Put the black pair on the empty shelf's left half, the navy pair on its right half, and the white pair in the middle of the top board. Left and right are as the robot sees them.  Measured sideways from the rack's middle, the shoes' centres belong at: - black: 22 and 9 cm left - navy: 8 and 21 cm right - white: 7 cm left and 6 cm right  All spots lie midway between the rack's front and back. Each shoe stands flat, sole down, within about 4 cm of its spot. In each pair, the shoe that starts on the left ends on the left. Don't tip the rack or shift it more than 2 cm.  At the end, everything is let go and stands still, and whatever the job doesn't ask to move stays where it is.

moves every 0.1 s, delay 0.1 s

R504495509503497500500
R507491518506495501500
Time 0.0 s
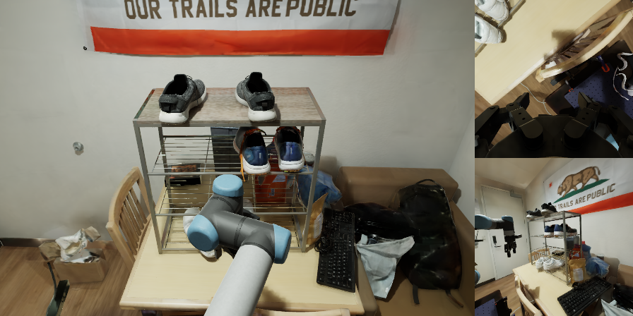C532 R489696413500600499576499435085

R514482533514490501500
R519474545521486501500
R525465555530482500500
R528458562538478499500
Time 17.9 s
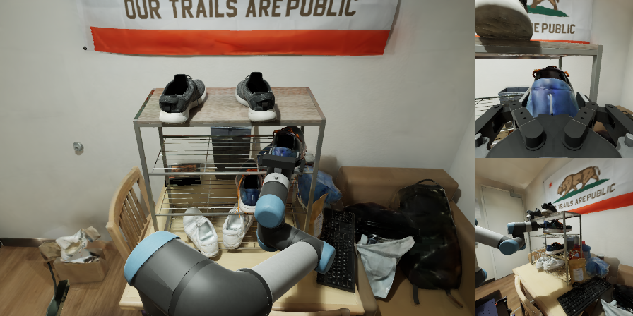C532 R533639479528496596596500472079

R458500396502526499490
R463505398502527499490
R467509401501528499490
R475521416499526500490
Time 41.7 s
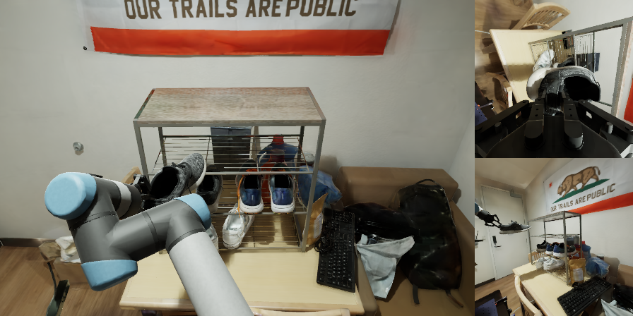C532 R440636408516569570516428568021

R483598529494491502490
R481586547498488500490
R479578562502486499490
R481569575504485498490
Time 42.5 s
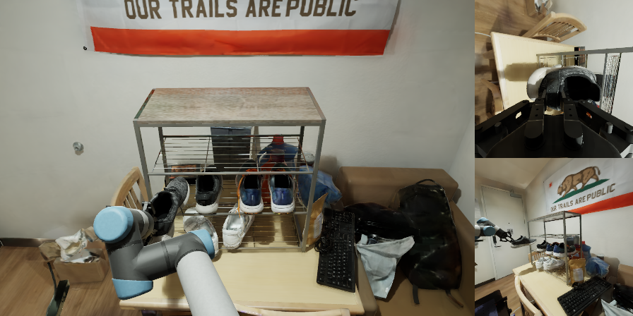C532 R431674434503571571503429571021

R502550598501494500490
R504534602502495500490
R506518606504495500490
R505510605504496500490
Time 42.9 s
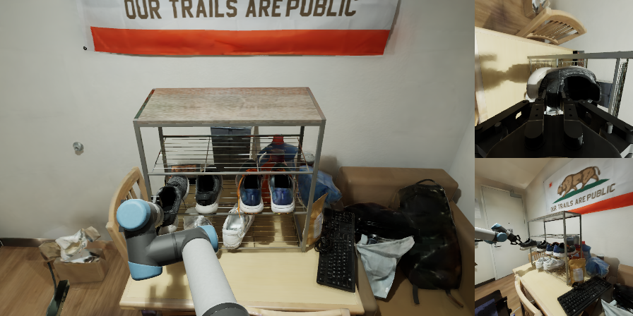C532 R431686457499570572499428570021

R505507602504496500490
R503511586503498500490
R502516571
R501519551
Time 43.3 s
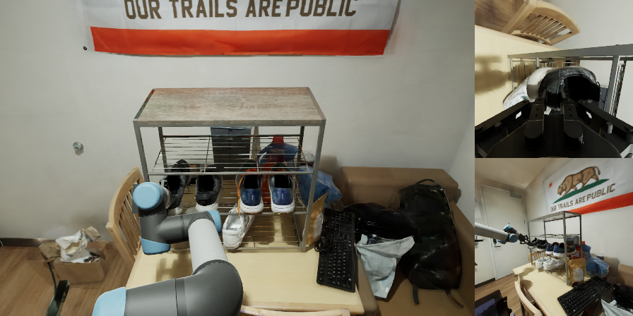C532 R432688480496567574497426567021

R501520535
R500516522
R500511513
R500506508500500500532
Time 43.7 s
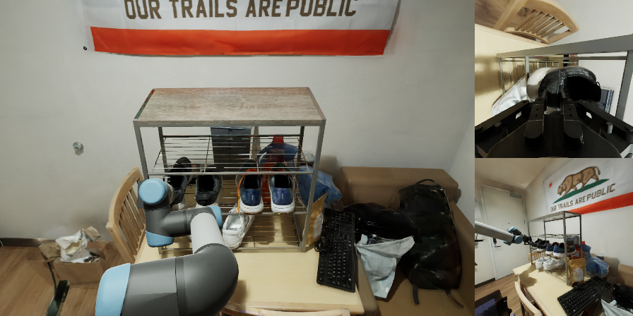C532 R432692489496567574497426567021

R500503505500500500532
R500501503500500500532
R500501502500500500532
R500500502500500500529
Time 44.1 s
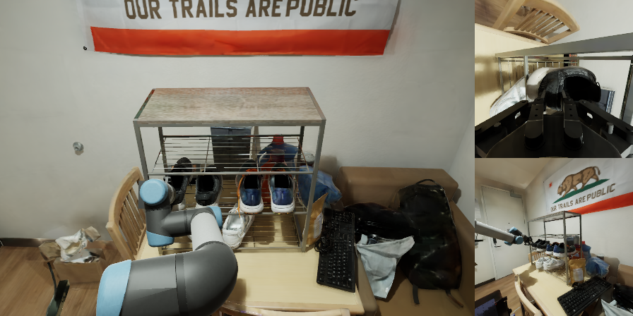C532 R432693491496567574497426567031

R500501501500500500515
hold
hold
hold
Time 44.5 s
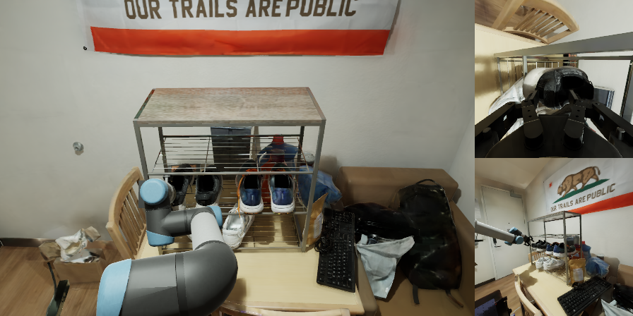C532 R432693491496567575497425567053

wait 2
R499492487
R499483475
R502479461
R504476451500499500500
R515490448499496500500
R525504449499493500500
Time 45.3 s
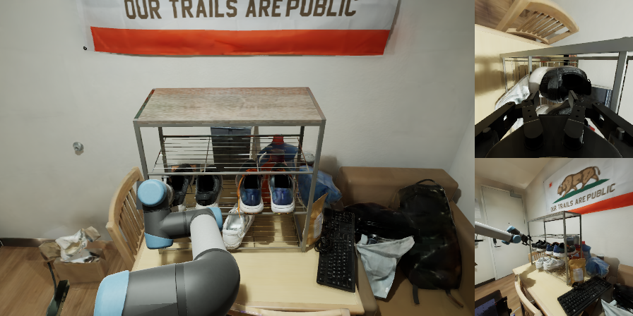C532 R433689484496567574497426567053

R540528456499488500500
R552548463499485500500
R561564470499482500500
R567574475500480500500
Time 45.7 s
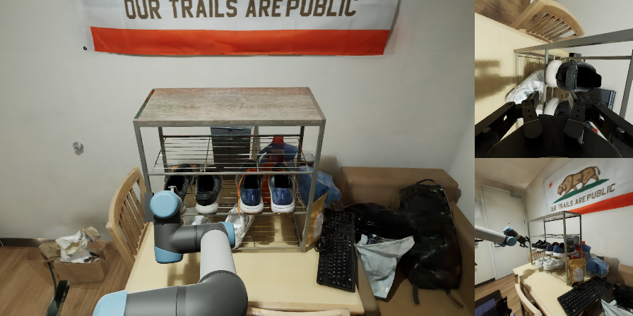C532 R441694474490568573491426567053

R570580478500479500506
R572583480500478500506
R570582482500479500507
R568580483500479500507
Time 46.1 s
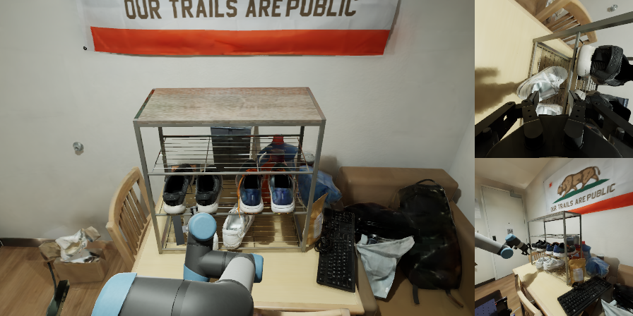C532 R458713469478568569479427565054

R559570485500482500500
R551561487500485500500
R535542490500489501500
R522527493500493501500
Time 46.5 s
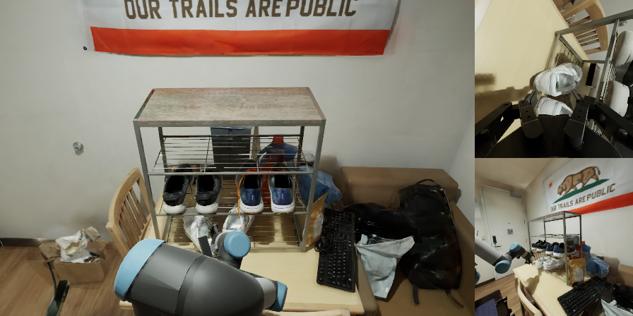C532 R473731466467569565469427561060

R511515496500496501500
R505508497
R502504498
R500503499
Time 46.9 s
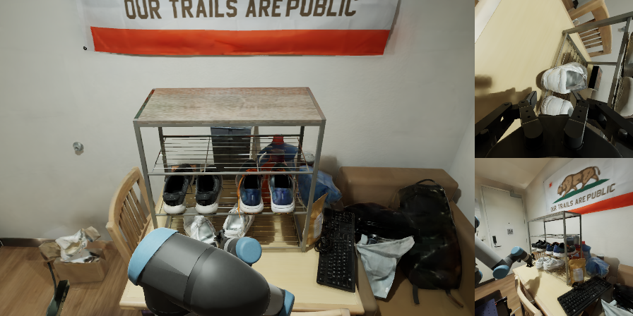C532 R477735465464568564467427560060

R500502499
hold
hold
hold
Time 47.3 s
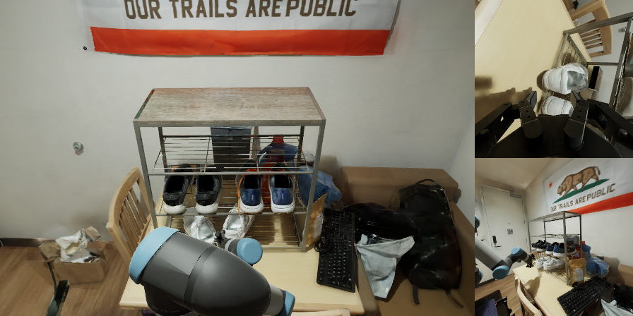C532 R477736464464568563467427560060

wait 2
R495504509
R491508519
R485515531
R481520541
R480523541
R481523539
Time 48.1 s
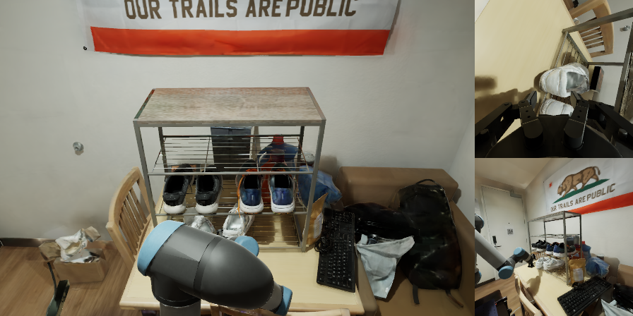C532 R474739470464569563467427560060

R484520532
R486517526
R491511518501500499460
R494507512501500499460
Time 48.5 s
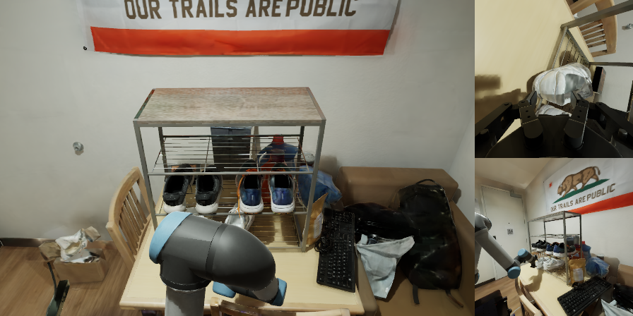C532 R470745478464569563467427560060

R497503508501500499460
R498501505
R499499504500500499460
R499499503500500499463
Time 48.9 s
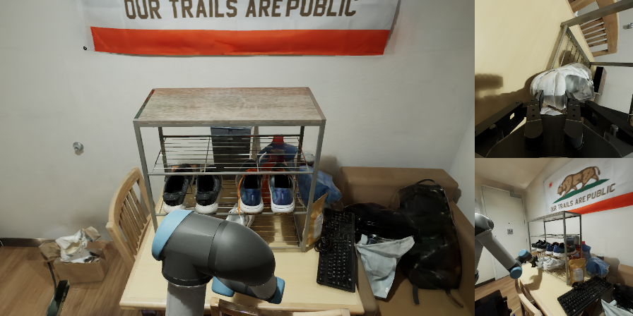C532 R469746480464569563467427560035

R501494500500500499467
R502490497500500500467
R507484488501500500470
R512480479501500500471
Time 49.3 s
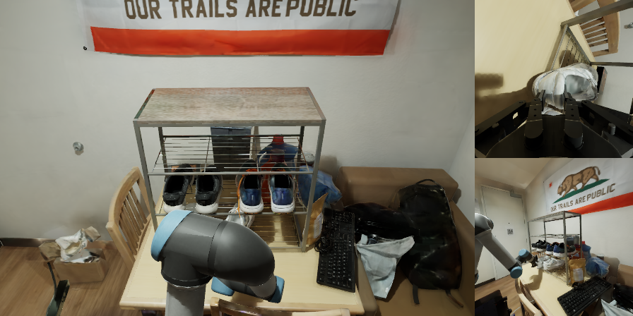C532 R469746480464569563466428560027

R511482480501500500475
R509487484501500500476
R506491490501500500476
R503494495
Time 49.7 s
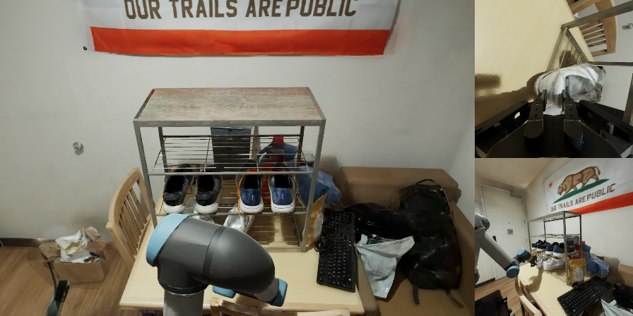C532 R471743476465569563466428560024

R502495497
R501496499
R500496499
R500497500
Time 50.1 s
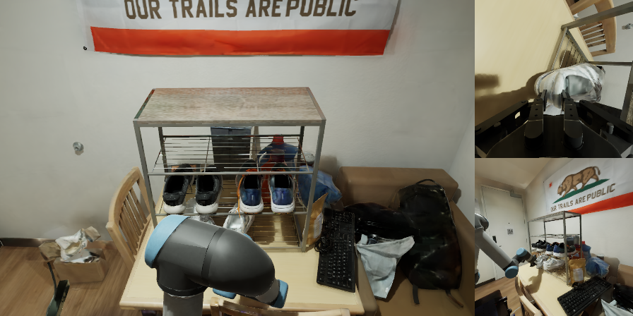C532 R472742475465569563466427560024

hold
hold
hold
hold
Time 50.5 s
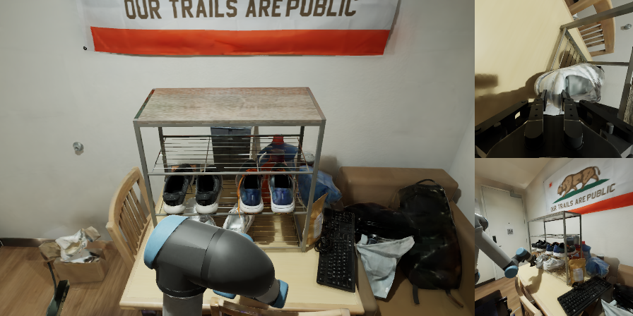C532 R472741475465568564466427560024

hold
R495497491498503499490
R491493481496506499490
R483484463493512498490
R476477447491518497490
R471467433489523496490
R468460423489527496490
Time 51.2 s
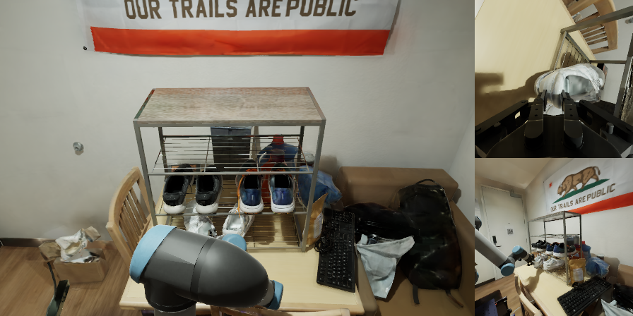C532 R469738467471572563471431566024

R467452417489529497490
R468447415490531497490
R472447410492530498490
R477448406494530498490
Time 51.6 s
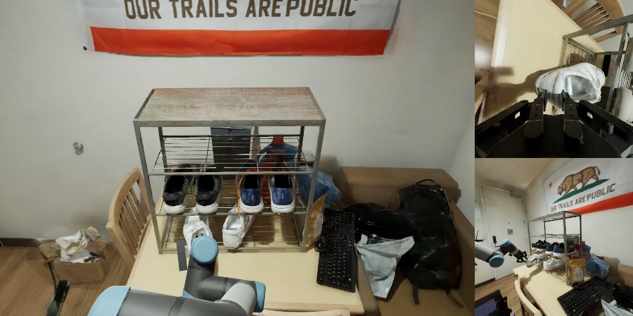C532 R461727449487579560486438577024

R485448404494530499490
R492448404494531500490
R500440414495528501490
R505431424497525501490
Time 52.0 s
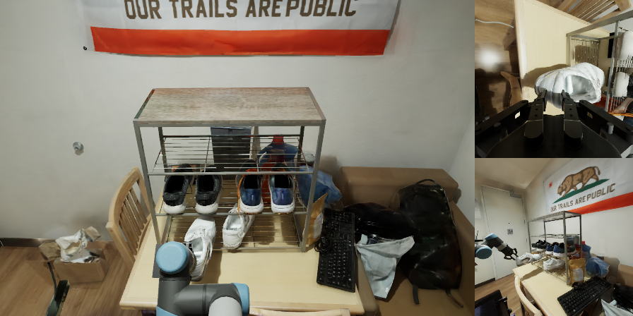C532 R456714427503582557505443582023

R509417442501521499490
R510406456504517498490
R510397471507513497490
R509392480508511497490
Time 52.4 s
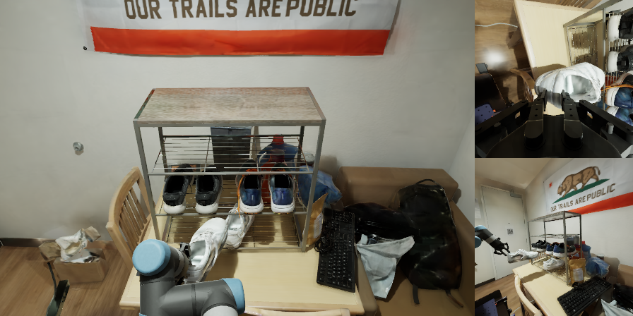C532 R458696411513583554521444580023

R508389488509509497490
R507388492508508497490
R506388495507507497490
R506388497506506498490
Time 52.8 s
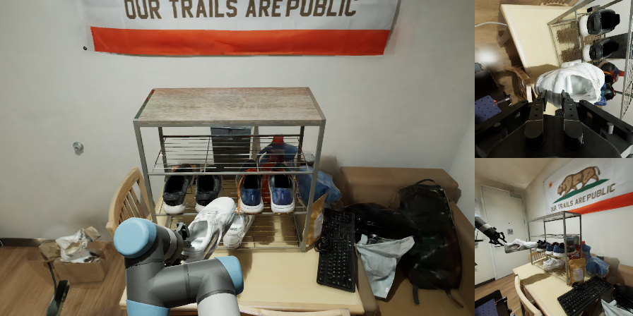C532 R459670408520579558525438575023

R506389498505506498490
R505389499505505498490
R505389500504505498490
R505389501505505498490
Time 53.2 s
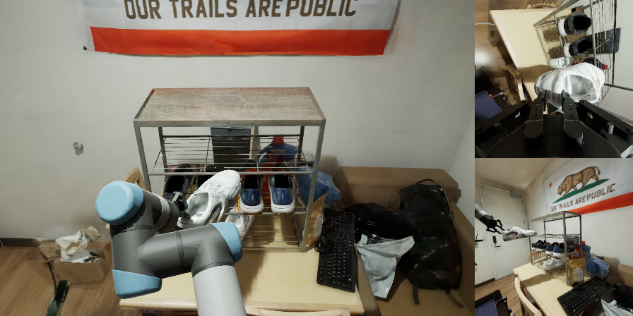C532 R461644407524576561528435570023

R506389502505504498490
R507389504506504498490
R508396512507502498490
R509402520507499498490
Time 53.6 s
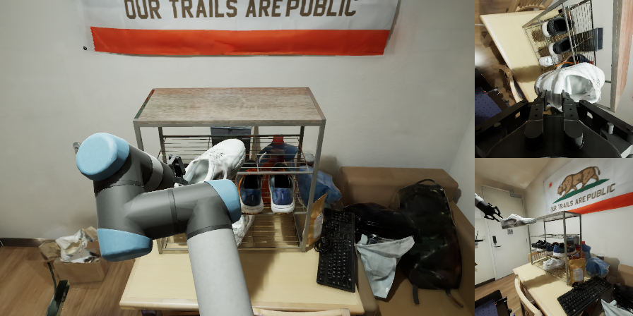C532 R462617407527573563529432567023

R509417536504495498490
R510429550501490498490
R510446569498486499490
R511459585495482500490
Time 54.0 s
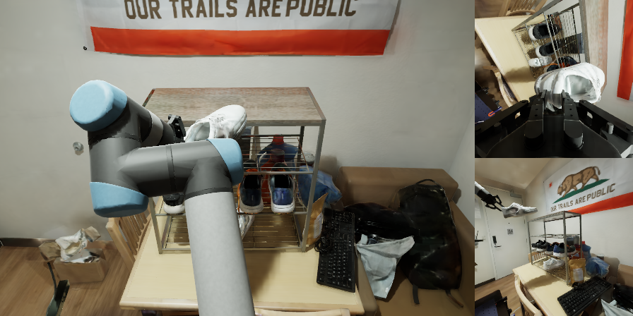C532 R464596414525570567526429565023

R512470597495480501490
R512477604494479501490
R513483607495479501490
R513486609496479500490
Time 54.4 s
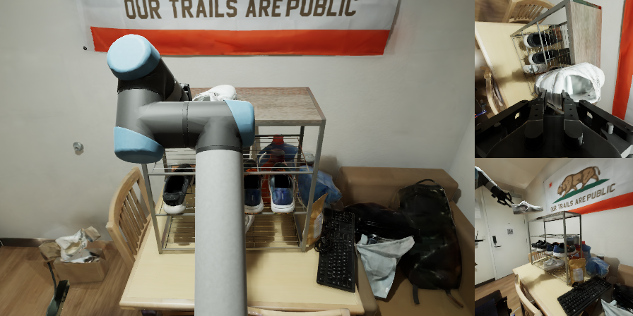C532 R466588436514573567516432571023

R512490610497479500490
R512492610498479500490
R510499607498483500490
R508506603499487500490
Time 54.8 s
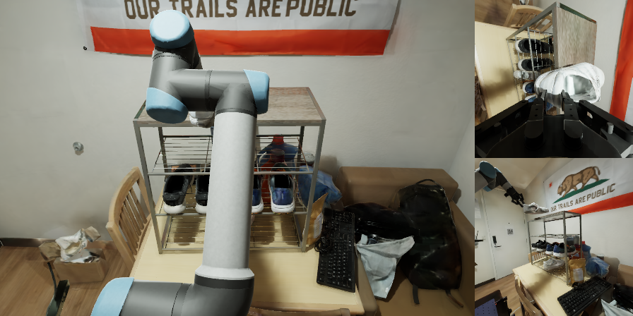C532 R468585462502575566503434575023

R505513587499492500490
R503519572500496500490
R502522552
R501522536
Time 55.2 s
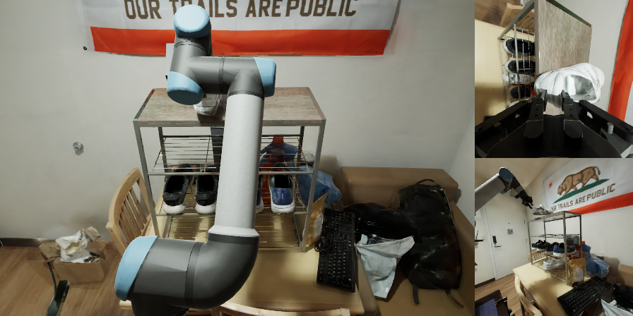C532 R469587483497576565497435576023

R500517522
R500512514
R500508508500500500530
R500505505500500500530
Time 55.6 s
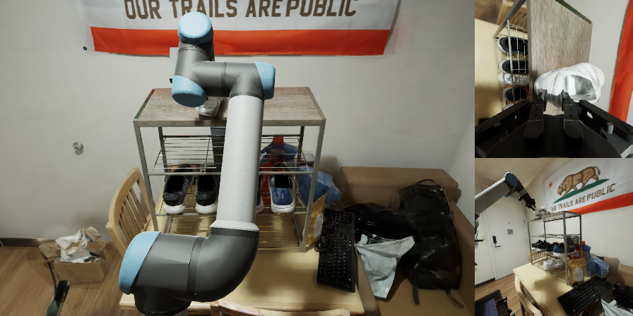C532 R469591489496575566496434575023

R500503504500500500530
R499502503500500500530
R499502502500500500528
R499502502499500500513
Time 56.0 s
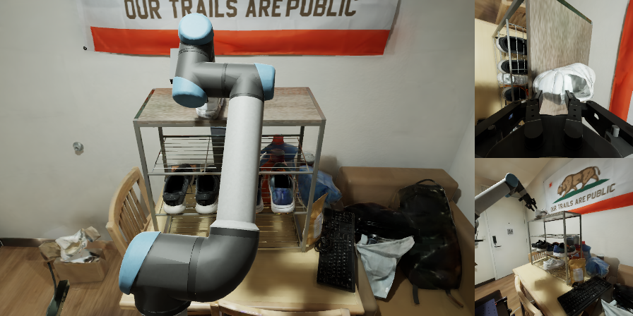C532 R469591490496575566496434575046

R500503501
R500502501
hold
hold
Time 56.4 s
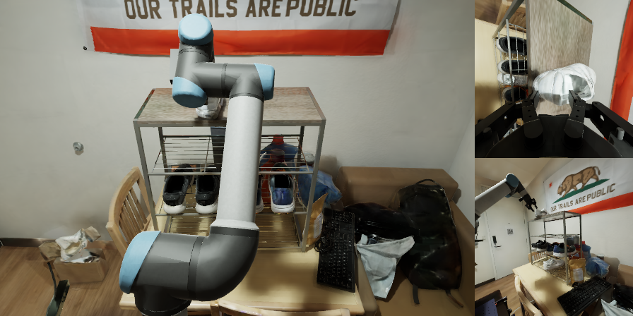C532 R469592490496576565496435576053

hold
hold
hold
hold
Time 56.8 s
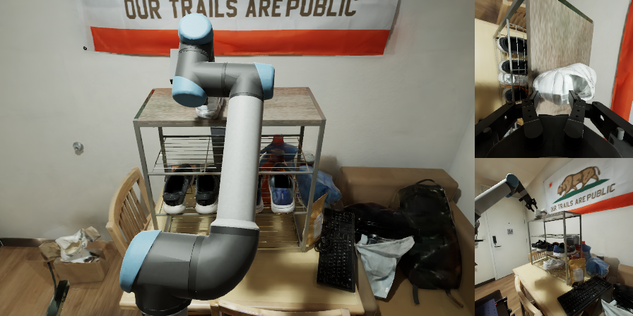C532 R469592490496576565496435576053

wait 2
R501491489
R501482477
R502479463
R503477452
R505495450501501500500
R506514452
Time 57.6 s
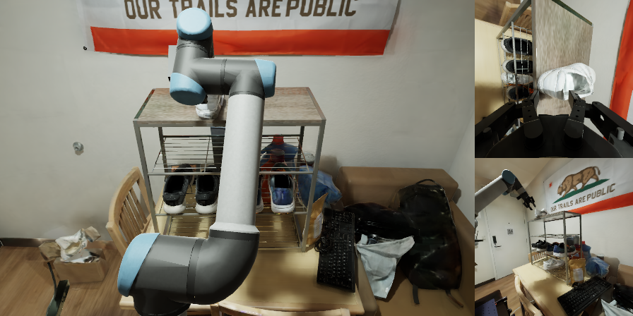C532 R470588483496576565496435576053

R508544463502502500500
R509569473503503500500
R510589483503503500500
R510603489504504500500
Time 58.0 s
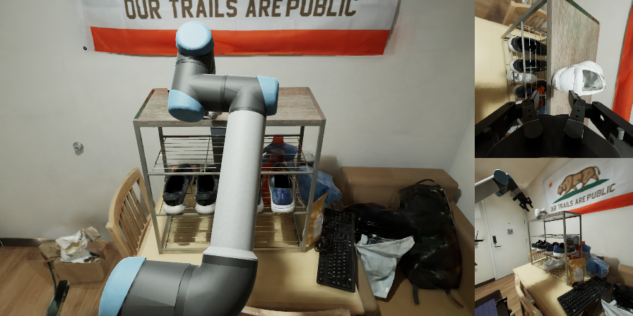C532 R471596474497575566498434575053

R511610494504504500500
R511614496504504500500
R511616498503504500500
R511616498503504500500
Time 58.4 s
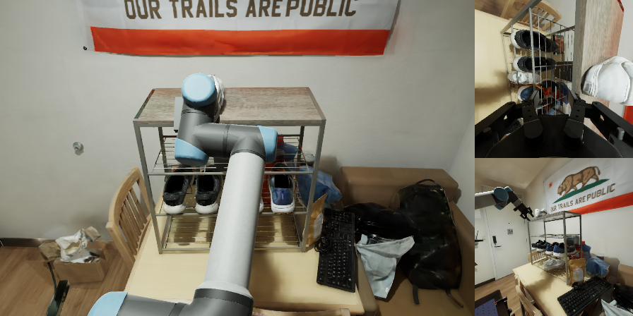C532 R474621473499573568500432573053

R511616499503505500500
R512616499503505500500
R512616500503505500505
R512616500503505500505
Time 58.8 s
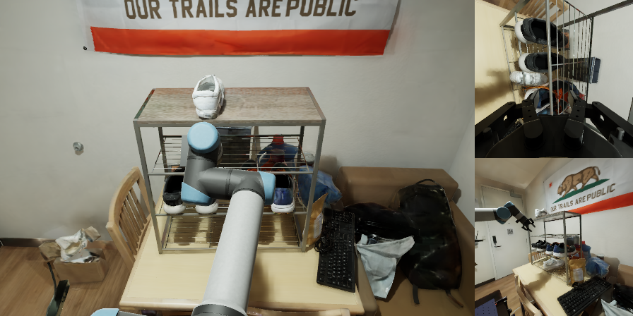C532 R476649474502572570502430572053

R511616500503504500506
R511616500503504499506
R511617500503504499500
R511617500503505499500
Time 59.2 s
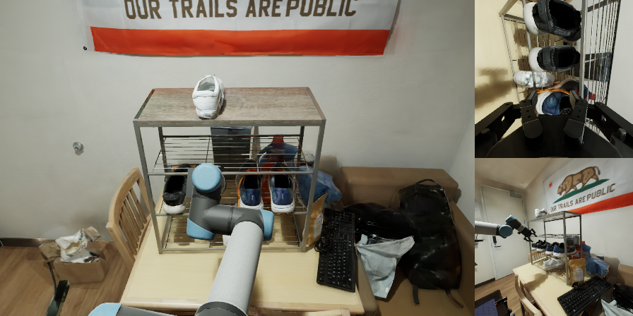C532 R479676475504570572505428569058

R511617500503505500500
R512617500503505500500
R511615500503505500500
R511613500503504500500
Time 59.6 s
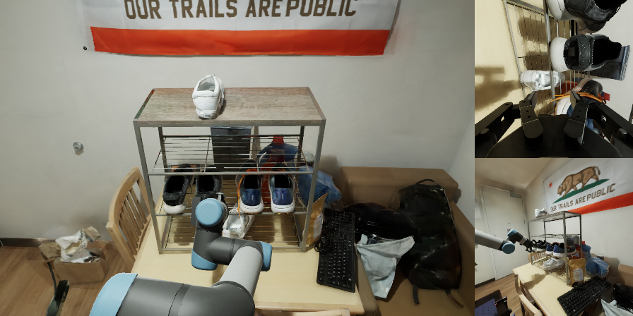C532 R481704476507567573507426567058

R510599499502504500500
R509587498502503500500
R506561498
R504540498
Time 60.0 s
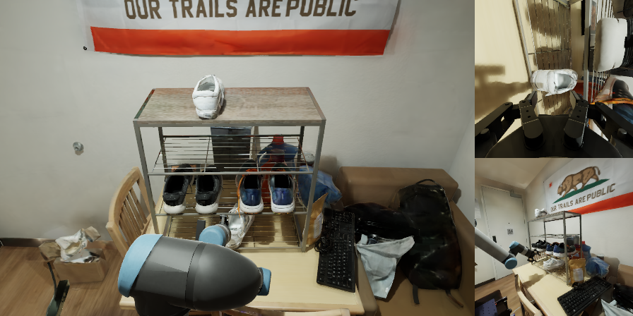C532 R483728476510566575509425565058

R503523498
R502512498
R502507498
R502504498
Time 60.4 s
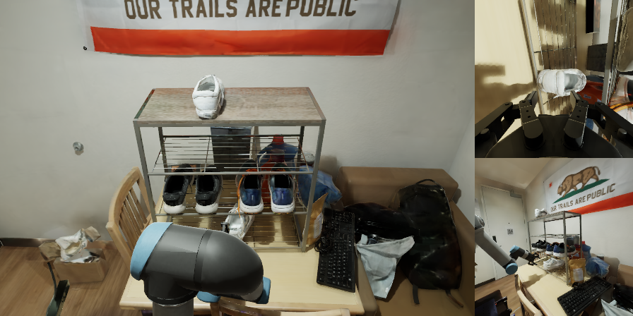C532 R484735476510565575509424565058

R501503498
R501501498
hold
hold
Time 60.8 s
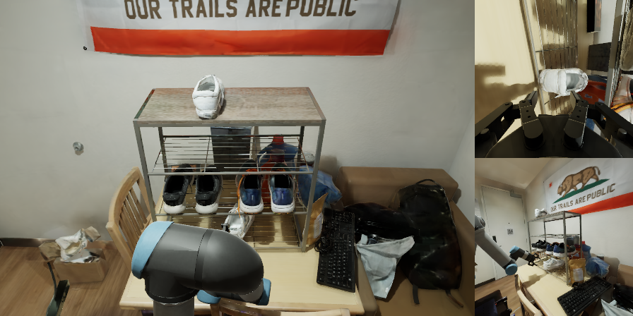C532 R484736476510565575509424565058

hold
hold
R499498501
R499498501
R499498501
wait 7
R502504510
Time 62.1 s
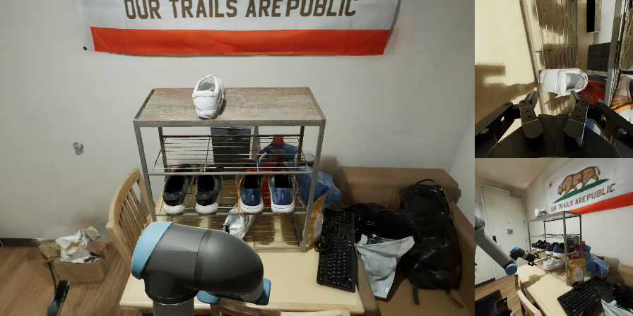C532 R484735476510565575509424565058

R503508520
R504515533500501499500
R506521543
R506525543
R506526540
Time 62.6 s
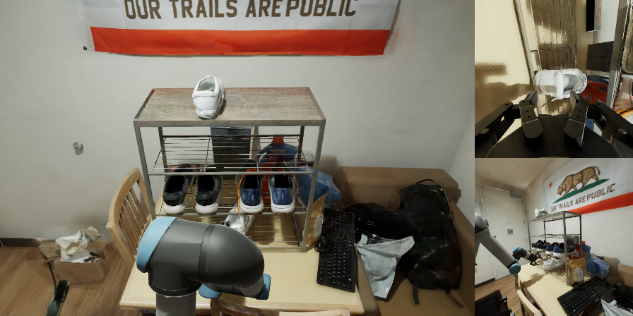C532 R485738482511565575509424564058

R505524532
R504521526
R503516517499500501460
R502511511499500501460
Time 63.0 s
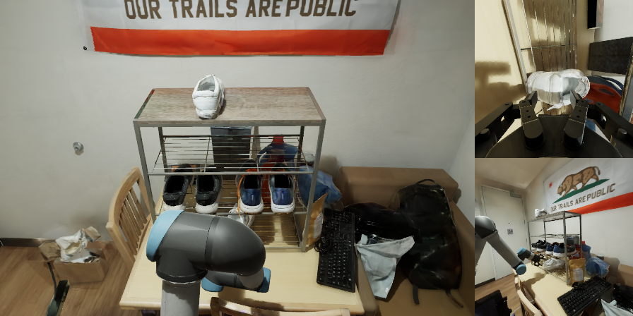C532 R486743491512565575509424564058

R501508505499500501460
R500506502
R500505501499500500460
R500505500499500500465
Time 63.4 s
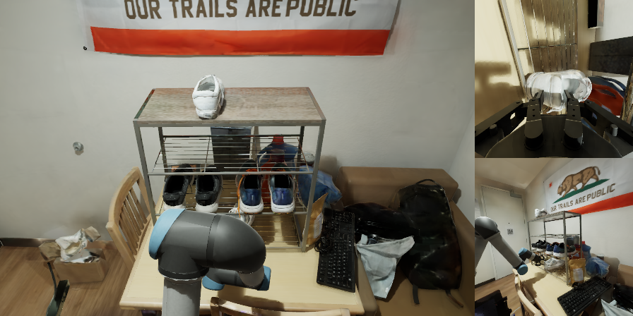C532 R486744493511565575510424564032

R500500497499500500473
R499495494499500500473
R497490484499500500474
R496485474
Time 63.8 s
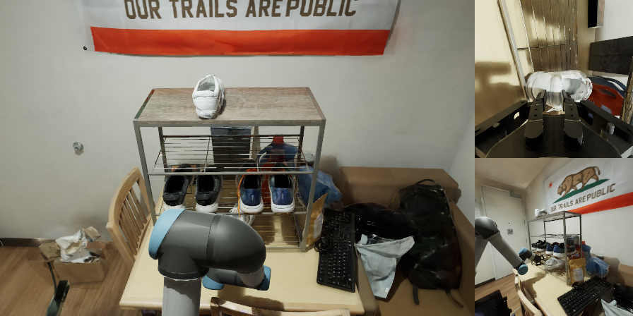C532 R486744493511565575510424565025

R496486476500500500477
R497489481500500500481
R499493488500500500481
R500496493500500500482
